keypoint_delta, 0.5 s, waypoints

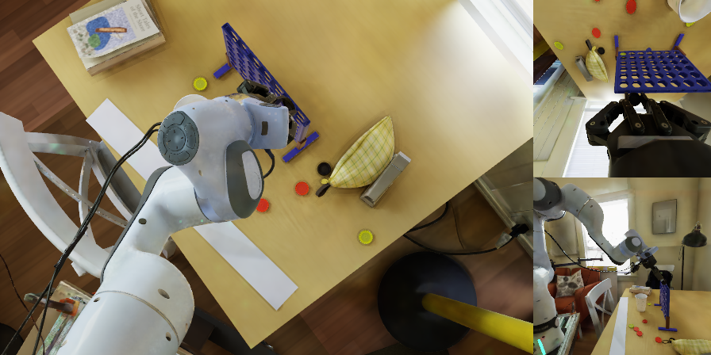R 31 990 247, 44 83 33, -61 1 79, 31. Camera 1266, 0 99 12, 100 0 0

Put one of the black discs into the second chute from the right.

R502505512493497517509496494
